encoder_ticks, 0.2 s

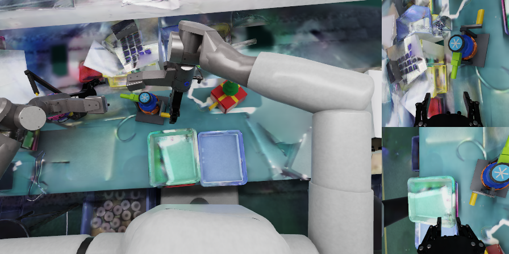R joints 103 3 -111 -68 62 48 68, 355 90 205, -36 23 -91, 93 9 -34, 30. L joints -105 94 114 -112 -14 5 -45, 439 334 203, 53 -36 -77, -83 -3 -56, 69. Camera 138 3 855, 27 4 -96, 1 -100 -4
3221,2082,787,1269,2753,2599,2825,30,848,3115,3340,770,1886,2100,1541,69

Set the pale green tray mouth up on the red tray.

done
